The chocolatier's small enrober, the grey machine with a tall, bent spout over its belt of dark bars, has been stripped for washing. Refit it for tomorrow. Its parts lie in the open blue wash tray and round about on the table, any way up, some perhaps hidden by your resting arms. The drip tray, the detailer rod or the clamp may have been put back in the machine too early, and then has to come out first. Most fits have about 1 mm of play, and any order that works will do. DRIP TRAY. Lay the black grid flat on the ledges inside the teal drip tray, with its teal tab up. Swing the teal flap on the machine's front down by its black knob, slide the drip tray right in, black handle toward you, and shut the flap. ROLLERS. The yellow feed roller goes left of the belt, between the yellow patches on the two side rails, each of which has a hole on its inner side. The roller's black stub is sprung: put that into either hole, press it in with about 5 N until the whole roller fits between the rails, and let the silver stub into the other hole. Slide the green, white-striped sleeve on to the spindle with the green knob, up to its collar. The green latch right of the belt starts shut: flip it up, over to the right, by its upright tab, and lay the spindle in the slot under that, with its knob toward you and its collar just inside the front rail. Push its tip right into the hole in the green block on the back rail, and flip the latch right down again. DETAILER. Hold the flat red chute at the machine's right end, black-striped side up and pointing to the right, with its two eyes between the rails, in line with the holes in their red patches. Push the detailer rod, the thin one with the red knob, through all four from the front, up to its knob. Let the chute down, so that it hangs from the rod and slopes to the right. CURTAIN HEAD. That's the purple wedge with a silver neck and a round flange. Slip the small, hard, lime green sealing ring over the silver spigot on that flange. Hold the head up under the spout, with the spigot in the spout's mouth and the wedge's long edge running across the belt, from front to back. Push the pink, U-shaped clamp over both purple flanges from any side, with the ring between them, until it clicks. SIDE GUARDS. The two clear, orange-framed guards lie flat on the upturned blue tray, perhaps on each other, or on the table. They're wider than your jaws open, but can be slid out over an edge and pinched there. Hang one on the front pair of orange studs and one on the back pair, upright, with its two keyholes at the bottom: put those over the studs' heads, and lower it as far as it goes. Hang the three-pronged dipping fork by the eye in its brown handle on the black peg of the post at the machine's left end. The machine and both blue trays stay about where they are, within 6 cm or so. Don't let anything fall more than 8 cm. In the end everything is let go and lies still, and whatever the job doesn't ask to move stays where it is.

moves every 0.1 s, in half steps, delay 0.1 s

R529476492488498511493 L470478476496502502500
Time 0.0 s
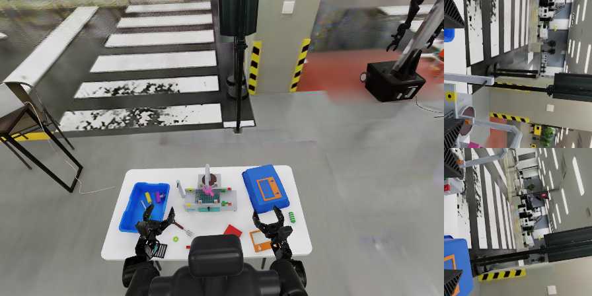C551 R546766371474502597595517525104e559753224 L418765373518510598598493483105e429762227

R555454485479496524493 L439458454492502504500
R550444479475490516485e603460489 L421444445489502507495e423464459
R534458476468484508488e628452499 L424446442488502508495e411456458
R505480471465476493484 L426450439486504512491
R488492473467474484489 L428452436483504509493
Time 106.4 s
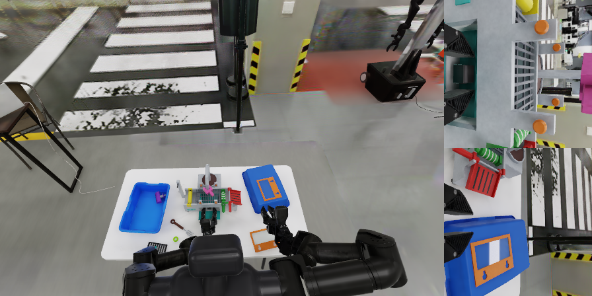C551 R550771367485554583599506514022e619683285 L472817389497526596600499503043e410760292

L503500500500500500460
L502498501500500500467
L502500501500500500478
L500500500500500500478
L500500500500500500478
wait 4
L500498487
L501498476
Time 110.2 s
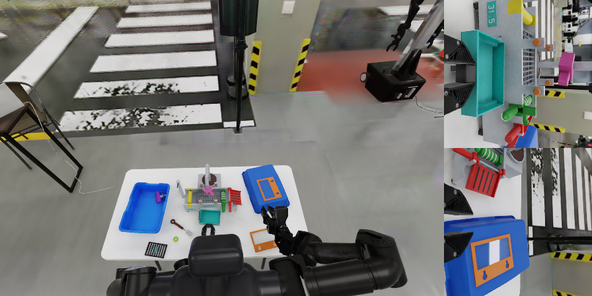C551 R550771367485554583599506514022e619683285 L475808354510526596599499490024e395758274

L503534438496530502490
L505528448497526500490
L501524460499520502490
L499514476499512502490
L499512479499510502490
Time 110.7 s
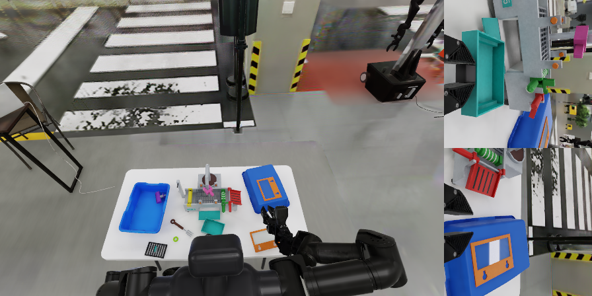C551 R550771367485554583599506514022e619683285 L476815343530529591595500469024e388754270

L502512478498512499490
L502514478497510500490
L498512483499508502490
L502508484500508500490
L498508486499506502490
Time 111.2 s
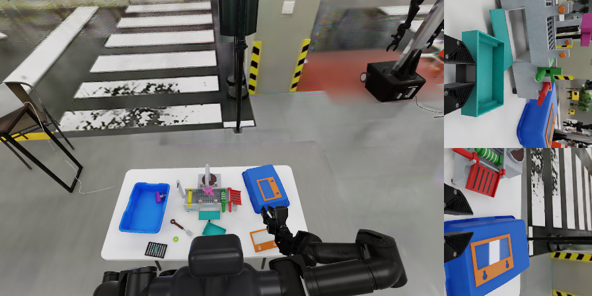C551 R550771367485554583599506514022e619683285 L477817338538529588592500461024e386752269

L501508486499506502490
L501508486500508500490
L500504490
L498502496
L501500498
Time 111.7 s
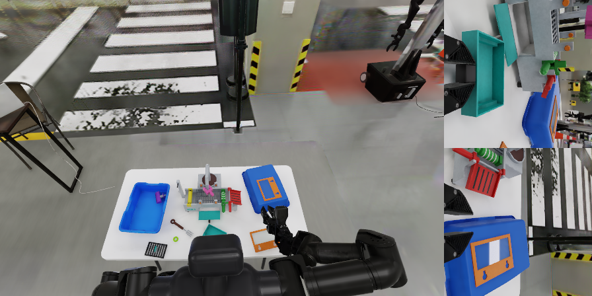C551 R550771367485554583599506514022e619683285 L478818336541530586590500457024e385752269

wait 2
L500508497
L498514499501500498490
L500518497502498497490
L500512497
L500510497
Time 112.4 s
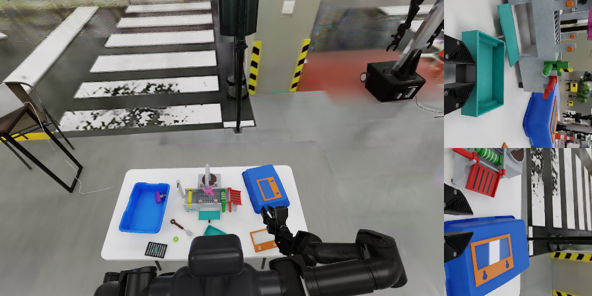C551 R550771367485554583599506514022e619683285 L477821335541528587590499457024e387753268

L500510500503500500490
L500514500
L501512498501500498490
L500506500
hold
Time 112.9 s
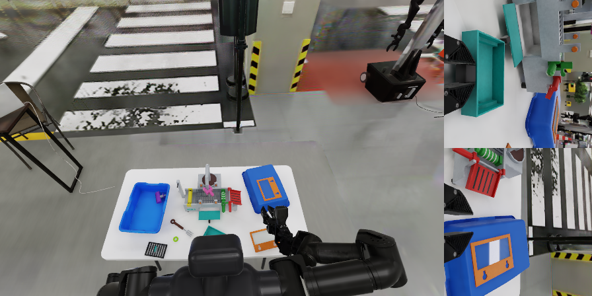C551 R550771367485554583599506514022e619683285 L477824335541527587590500457024e389755268

hold
hold
L500500500500500500514
L500500500500500500514
L500500500500500500512
L500500500500500500506
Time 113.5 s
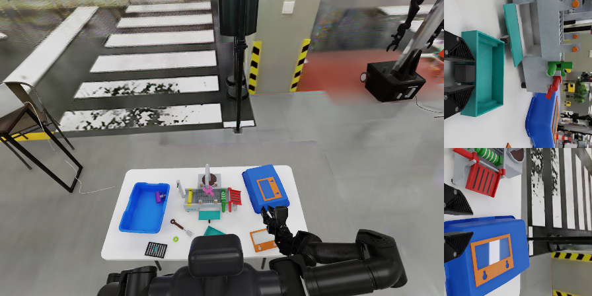C551 R550771367485554583599506514022e619683285 L477824335541527587590500457035e389755268

hold
hold
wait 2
L492494481
L485490465
L486496469
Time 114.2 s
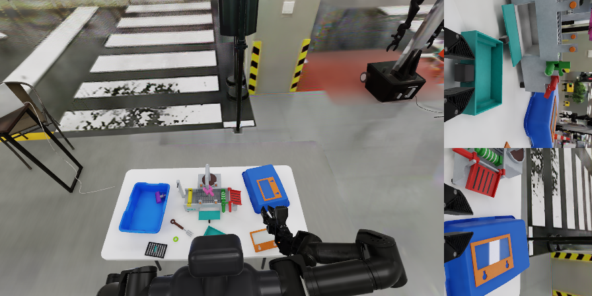C551 R550771367485554583599506514022e619683285 L476822332541526587590500457037e388754267

L487496474
L487492477
L487496474
L491498480
L492498484
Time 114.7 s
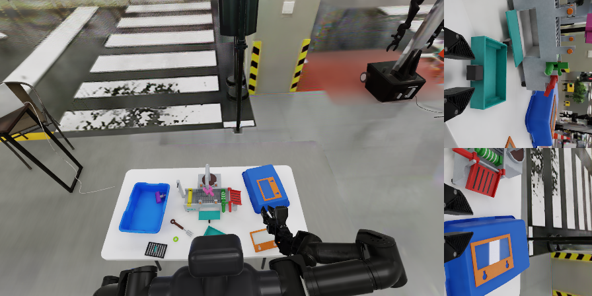C551 R550771367485554583599506514022e619683285 L473821327541526587590499457037e386752264

L491498485
L492496484
L492498484
L494498488
L495500493
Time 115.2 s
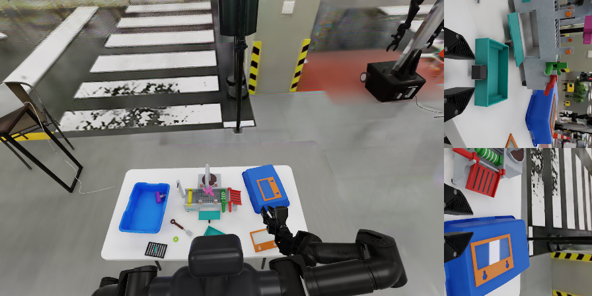C551 R550771367485554583599506514022e619683285 L472820324541526587590499457037e383750263

L497500498
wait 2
L468498495494496501500
L439494493489492504500
L432494492488492506500
L434492493486492504500
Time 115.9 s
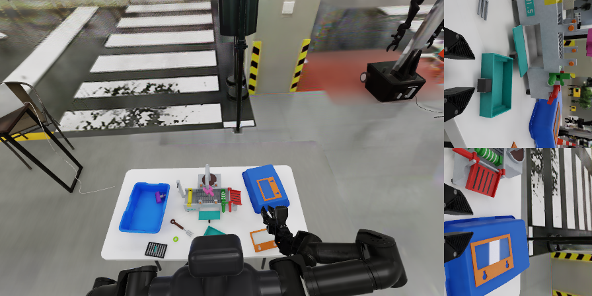C551 R550771367485554583599506514022e619683285 L461819322536533587593499462037e378744262

L431494494485492503500
L434494493488494503500
L434492493489494504500
L431492494486492504500
L435490495486492504500
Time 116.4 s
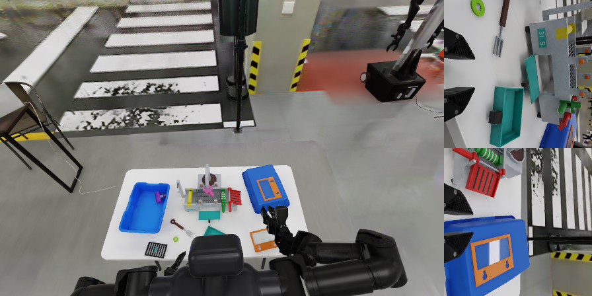C551 R550771367485554583599506514022e619683285 L445818320530544585595497468037e370732260

L435490495488492503495
L431492494486492504495
L433492495488492506500
L434490496489492504500
L431492494488492503500
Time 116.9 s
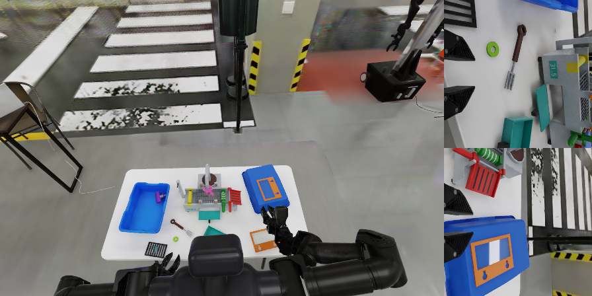C551 R550771367485554583599506514022e619683285 L426815319521556580597497476033e363716258

L433492495488492503500
L433490495486492504500
L433490495486492504500
L437492496489494504500
L462494500495496503500
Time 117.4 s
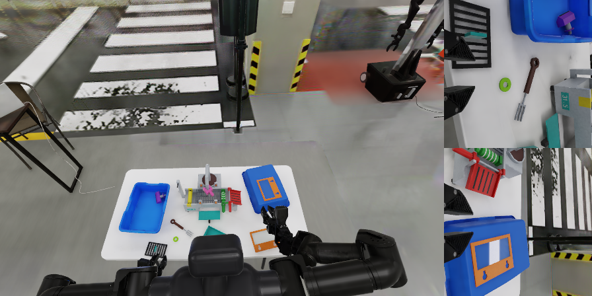C551 R550771367485554583599506514022e619683285 L410814317515565574598498483033e361703257

L469494501495496503500
L470496499494496501500
L466496501496498502500
L474496500496498502500
L476496501
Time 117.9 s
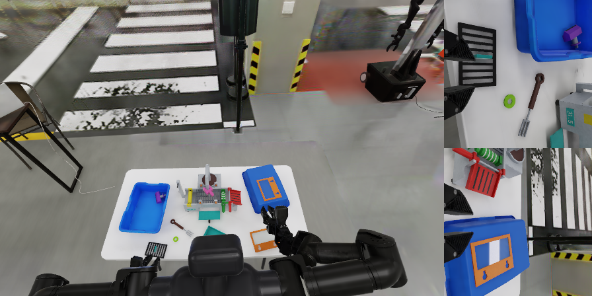C551 R550771367485554583599506514022e619683285 L403813316512569572599498485033e360697257

L483496502496498502500
L483498502e500488510
L486496502499498502500e498490512
L485502496
L487500497497498500500
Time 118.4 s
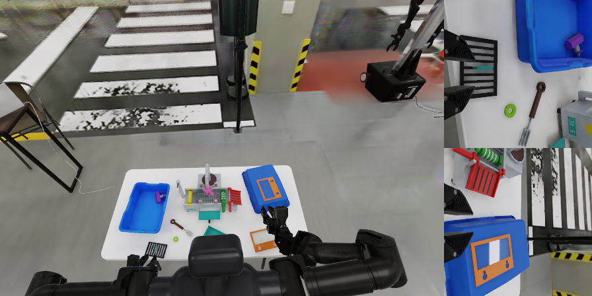C551 R550771367485554583599506514022e619683285 L400812316510570570599499486033e360695258

L492500501
hold
hold
hold
L501518521
L503532535
